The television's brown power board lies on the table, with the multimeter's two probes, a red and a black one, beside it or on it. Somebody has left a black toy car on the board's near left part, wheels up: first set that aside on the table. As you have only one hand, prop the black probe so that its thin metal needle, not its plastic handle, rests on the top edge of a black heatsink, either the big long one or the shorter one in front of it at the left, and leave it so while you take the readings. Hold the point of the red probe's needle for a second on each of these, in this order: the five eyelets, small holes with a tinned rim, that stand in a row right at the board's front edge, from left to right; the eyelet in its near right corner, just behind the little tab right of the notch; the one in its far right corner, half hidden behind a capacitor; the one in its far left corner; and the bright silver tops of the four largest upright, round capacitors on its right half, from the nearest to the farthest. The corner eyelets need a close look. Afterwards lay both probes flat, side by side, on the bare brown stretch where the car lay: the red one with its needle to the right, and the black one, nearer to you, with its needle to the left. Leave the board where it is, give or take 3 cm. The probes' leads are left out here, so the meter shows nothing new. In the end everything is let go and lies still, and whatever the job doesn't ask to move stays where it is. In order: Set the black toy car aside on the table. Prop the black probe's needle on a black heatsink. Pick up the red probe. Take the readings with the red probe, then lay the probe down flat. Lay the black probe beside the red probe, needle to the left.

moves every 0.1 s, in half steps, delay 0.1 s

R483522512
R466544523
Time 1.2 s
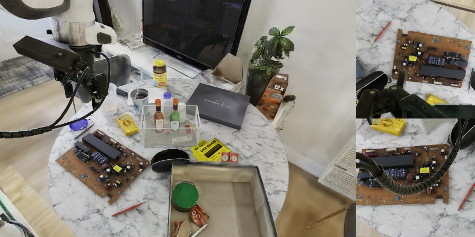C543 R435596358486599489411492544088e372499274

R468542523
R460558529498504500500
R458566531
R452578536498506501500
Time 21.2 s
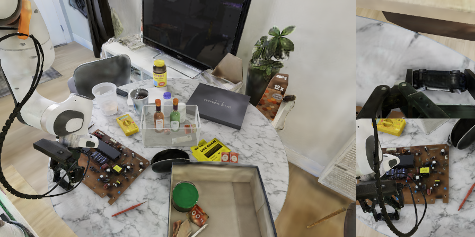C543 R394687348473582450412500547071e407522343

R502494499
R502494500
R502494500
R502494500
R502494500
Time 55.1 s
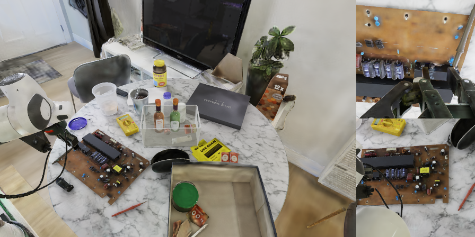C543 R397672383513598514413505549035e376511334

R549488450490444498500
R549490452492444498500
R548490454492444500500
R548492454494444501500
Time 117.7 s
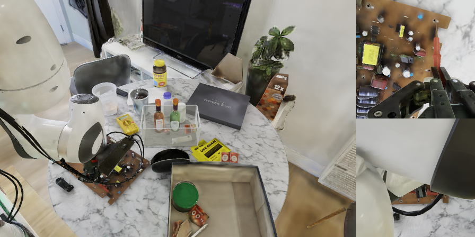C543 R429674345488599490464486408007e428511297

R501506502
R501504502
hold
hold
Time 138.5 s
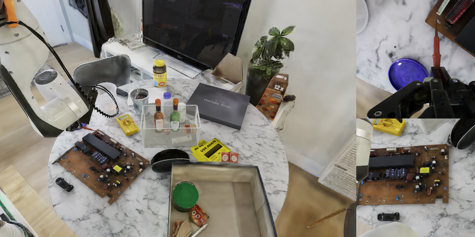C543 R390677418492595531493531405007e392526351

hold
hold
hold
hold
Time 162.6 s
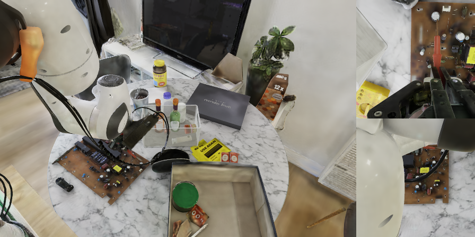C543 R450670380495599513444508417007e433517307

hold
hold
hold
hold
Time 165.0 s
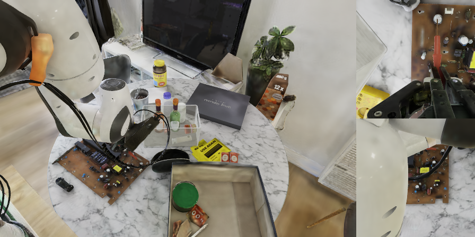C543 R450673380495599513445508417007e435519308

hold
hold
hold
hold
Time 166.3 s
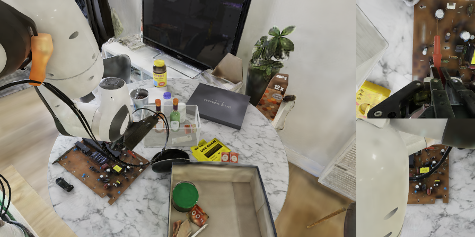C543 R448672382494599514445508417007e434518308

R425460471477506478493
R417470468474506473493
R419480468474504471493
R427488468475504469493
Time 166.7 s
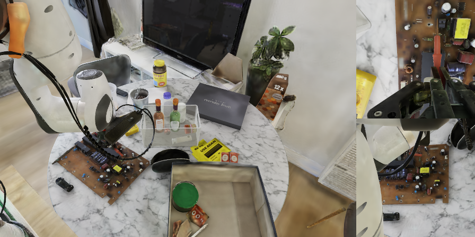C543 R435670381499600506443504418007e425513314

R433494469476506470493
R437502472476506470493
R438506477478506470493
R437510481478506470493
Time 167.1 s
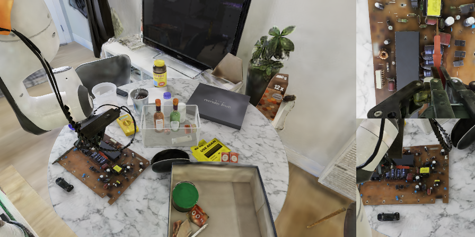C543 R420672378511599494442501418007e416511322

R436516484480506473493
R434524490481504475493
R447526499485504478493
R453528505486504482493
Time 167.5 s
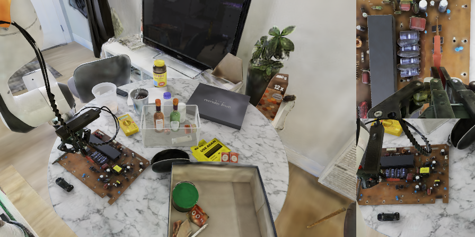C543 R408675375522596484441500420007e410513329

R463528510489502485493
R473526510491502487493
R481524512492502490493
R487522511494502490493
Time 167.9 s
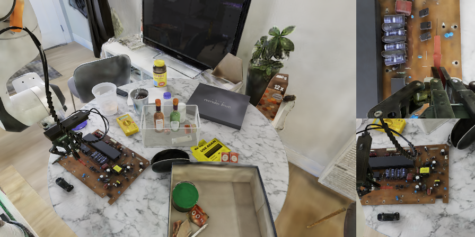C543 R400680374527594479440500420007e409517336

R495516511496500493493e495520528
R501512513498500493493
R507510512498500493493
R507508512
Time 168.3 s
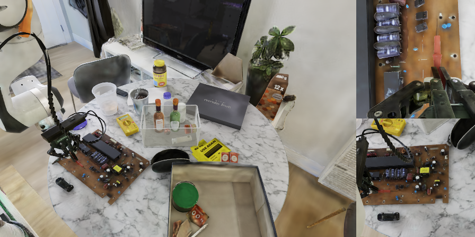C543 R397683375528593477439499421007e410521340

R510508511
R510506511
R510504511
R510502511
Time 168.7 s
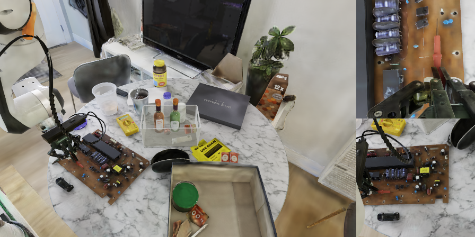C543 R397685375528593477439499421007e410522342

R510500509
R510500509
R510500509
R510498509
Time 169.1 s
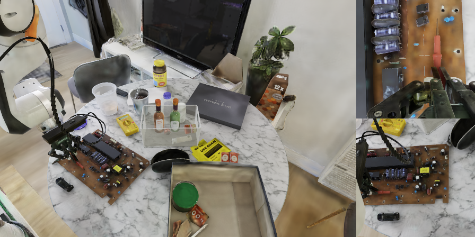C543 R396686376528593477439499421007e410524343

R513496507
R513494507
R513494507
R511494507
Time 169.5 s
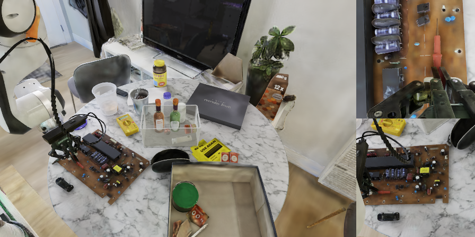C543 R397686376529593477439499421007e410524344

R505496505
hold
hold
hold
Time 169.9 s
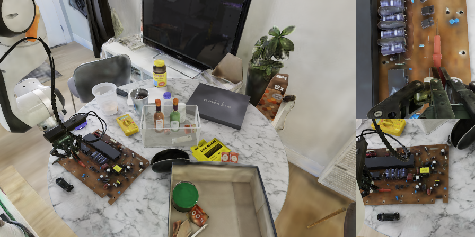C543 R398686377531592476439500421007e410524344

hold
hold
R499500498500500502514
R499500498500500502513
R499500498500500502513
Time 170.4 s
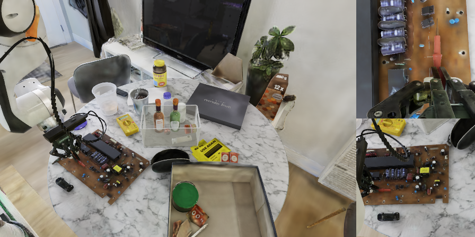C543 R398686377531592476439500421012e410524344

hold
hold
hold
hold
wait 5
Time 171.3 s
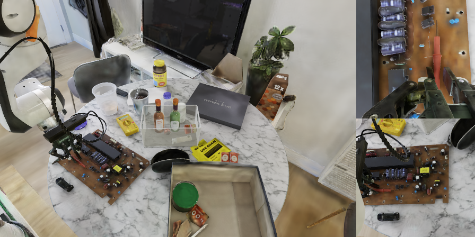C543 R398686377531592476439500421020e410524344

hold
hold
hold
hold
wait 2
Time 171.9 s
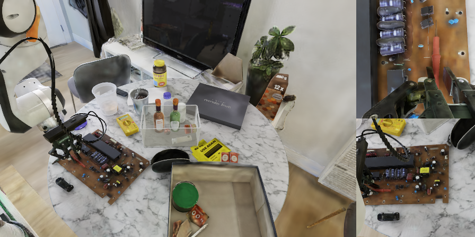C543 R398686377531592476439500420020e410524344

R500486500
R500472500
R500454500
R504436501
R503428503507512496500
R505426503514524493500
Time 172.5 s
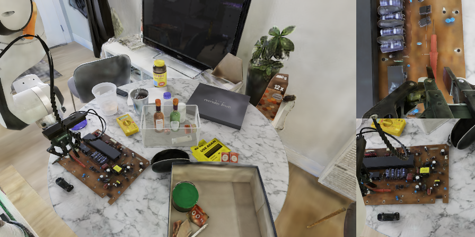C543 R397682377528593476439498421020e410521341

R503436505520536493500
R501448506525544492500
R497460505527550492500
R494468507526554494500
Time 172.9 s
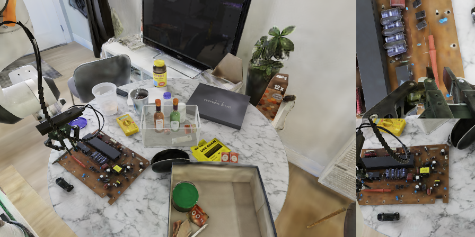C543 R396675379526594479427505432020e406515335

R492474508526556494500
R493476511526556496500
R495480511526556496506
R497480512526558496506
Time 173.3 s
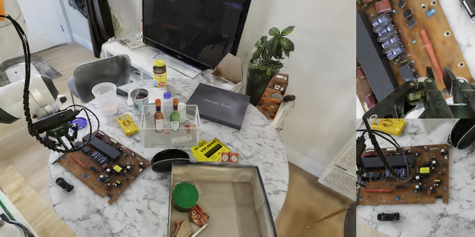C543 R394673381522596484413512453021e404513332

R497482512523558497500
R497484512523558497500
R495486511523558499500
R495486511523558499500
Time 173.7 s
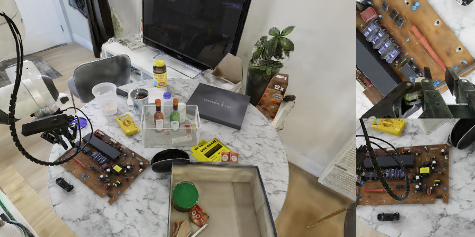C543 R393672383518598489403515480026e404512331

R495488513521558499500
R495488513520558501500
R492490515518558500500
R492490515518558500500
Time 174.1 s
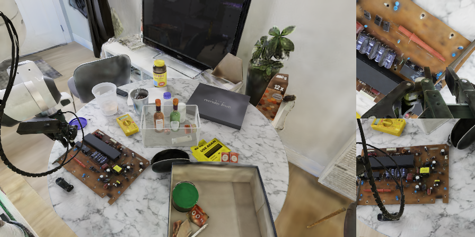C543 R392672385513599495401513508026e404511330

R493492513518558502500
R491494512518558502500
R493496513516558504500
R493498513516556504500
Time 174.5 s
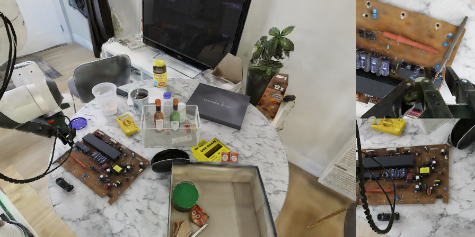C543 R390672387509600499407508536026e403511331

R493504513514552503500
R493508511512546503500
R494512509510542502500
R494518507508532502500
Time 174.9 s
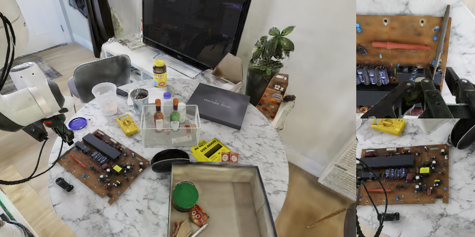C543 R390672389506600504419502558026e403512332

R495522505506524501500
R497520505504516501500
R498516508502510500500
R500512510502506499500e488508518
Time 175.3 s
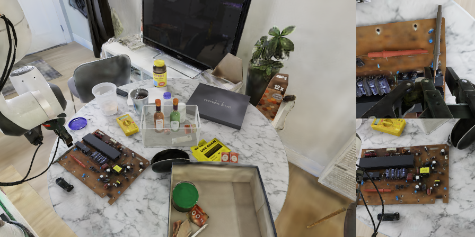C543 R389674389504600506426499567026e402513333

R501508513e488506516
R501506513
R499506512
R502504511
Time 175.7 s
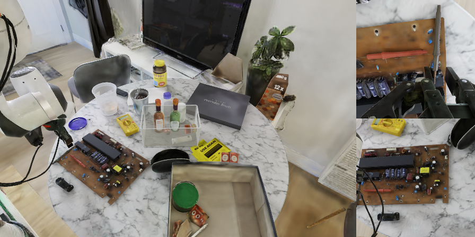C543 R389674389505600507426499568026e401513334

R502506507
R503504503
hold
hold
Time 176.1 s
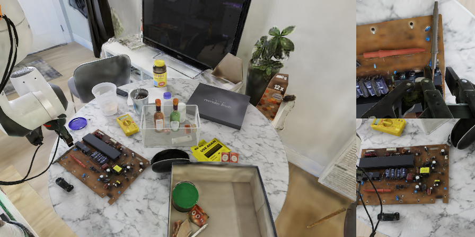C543 R389675390505600507427499568026e401514335

hold
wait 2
R500512498
R500522500
R498524500
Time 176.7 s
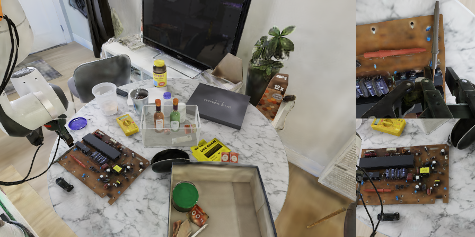C543 R389675390506600507427500568026e401514336

R495528503
R495528505
R495522505
R495520505
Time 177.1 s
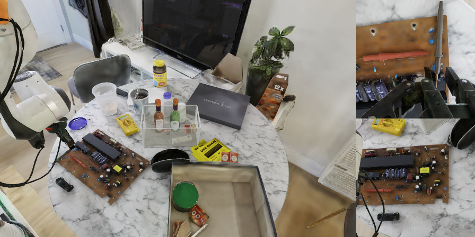C543 R389679390507600507427500568026e401516339

R495518505
R495516505
R495514503
R495512503
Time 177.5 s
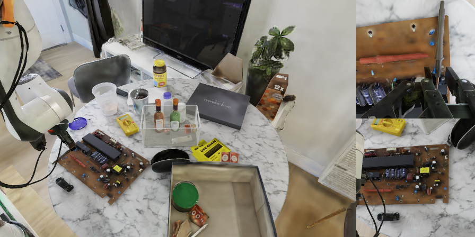C543 R389681390507600506427500568026e401518341

R495510503
R495508503
R495508503
R495506503
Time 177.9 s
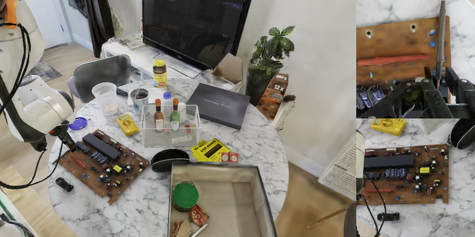C543 R389683390507600506427500568026e401519343

R495506503
R495504503
R495504503
R495504503
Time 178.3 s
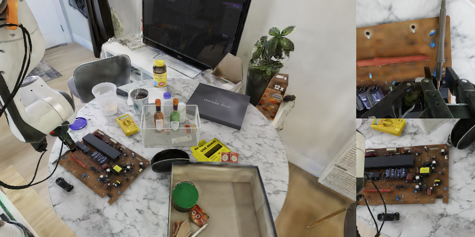C543 R389683390507600506427500568026e401520343

R495502503
R496502501
hold
hold
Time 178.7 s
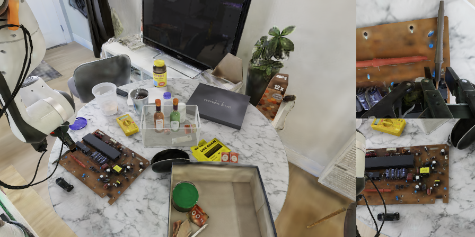C543 R389684390506600507427500568026e401520344

hold
hold
R502500500498500500474
R502500500498500500474
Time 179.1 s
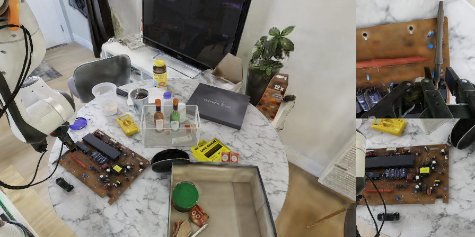C543 R389684390505600507427499568025e401520344

R502500500498500500477
R500500498498500500486
R500500498498500500491
R500500498498498500491
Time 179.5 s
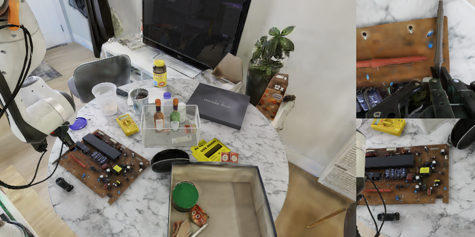C543 R389684390505600507427499569010e401520344

R500500498498498500491
R503500497
R505500497
R505500497
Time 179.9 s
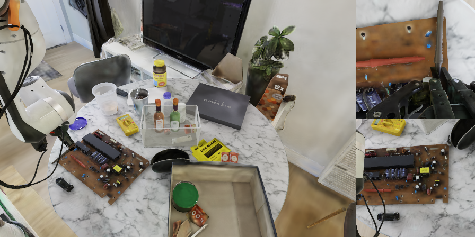C543 R388684391505600507427499568010e401520344

R505500497
R503500497
R503500497
R503500497
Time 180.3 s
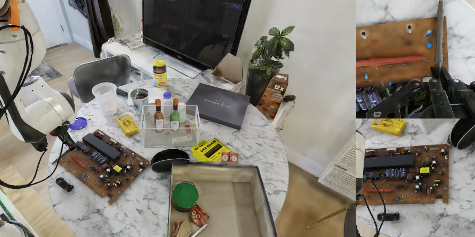C543 R388684391505600506427500568010e402520344

R503500497
R503500497
R503500497
R503500497
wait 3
R503488497
R503476497
R501458494498488500491
R498442493498476500491
R494438492499462498491
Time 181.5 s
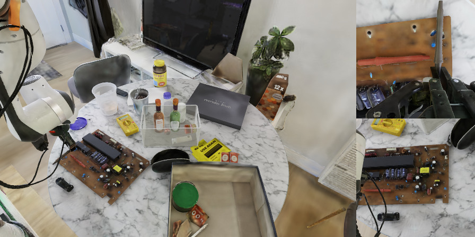C543 R389683390505600504425501567010e402519342

R495442488499454496491
R493454486499450496491
R493464488499448498491
R492472490499446498491
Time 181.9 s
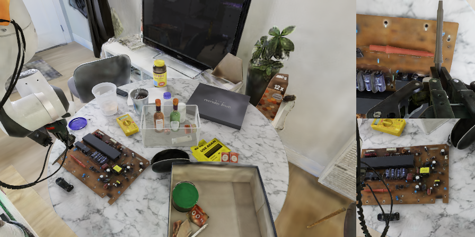C543 R389677388506600503413504549010e403515336

R492476492499446498491
R493478494499446498491
R493480494497446497491
R493482496496444499491
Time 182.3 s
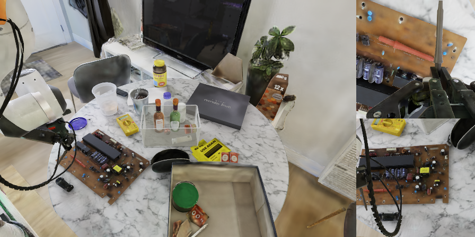C543 R389676385506600501403506523010e404514334

R493482496498444500491
R493484496498446500491
R495486497498446500491
R494488499498446500491
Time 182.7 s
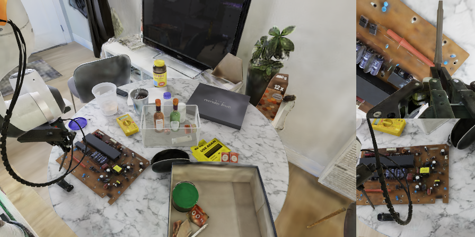C543 R389676382506600498400506496010e405513333

R494490501498444500491
R494492501498444500491
R492494500498444500491
R492498500500444502491
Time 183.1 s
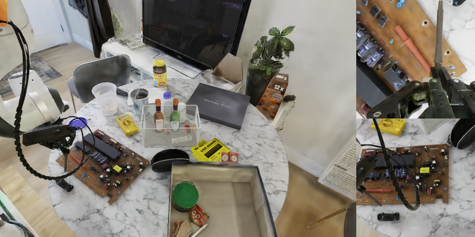C543 R389676379507600495405505470010e406513333

R492502500500444502491
R492506500498442501491
R491510502497442503491
R489514503497444503491
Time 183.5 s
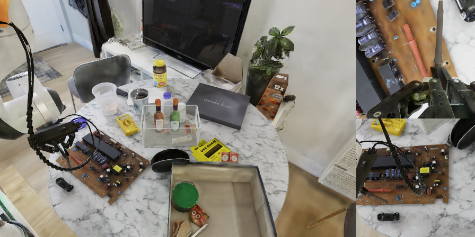C543 R389677377509599493417504445010e407514333

R488518505497444505491
R487524509499452506491
R488528516501460504491e511526530
R489524522503472505491e508524527
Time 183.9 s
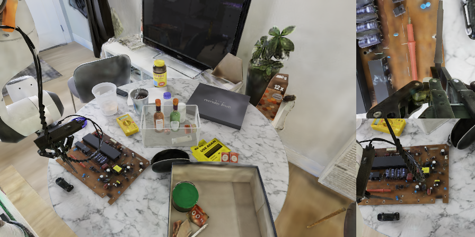C543 R389680373509599491433499426010e409515334

R491522527505482503491
R491520531505488503491
R488518532508492502491
R488516532508494502491
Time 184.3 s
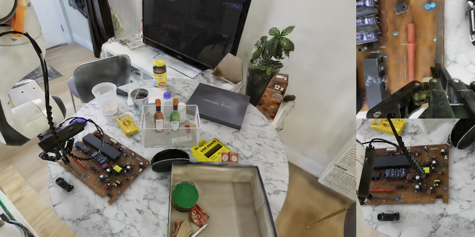C543 R390683372509599490439498421010e410518336

R488514532508496502491
R486512532508498502491
R486510532510500502491
R486510532510500502491
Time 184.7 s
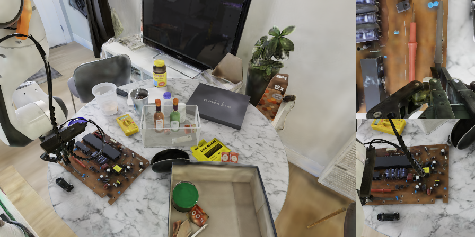C543 R390685372509599489441497420010e411519338

R486510532510500502491
R484510531510500502491
R484508531509500504491
R482506531507500504491
